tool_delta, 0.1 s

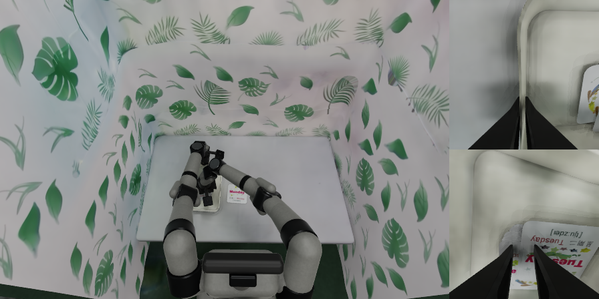R -120 1214 536, -3 100 0, -98 -3 -19, 26. L -136 1214 697, 0 100 -5, -7 -5 -100, 5. Camera 1242, -2 84 54, 100 2 0

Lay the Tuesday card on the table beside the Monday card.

R501501504498501500494 L498499501500500500495
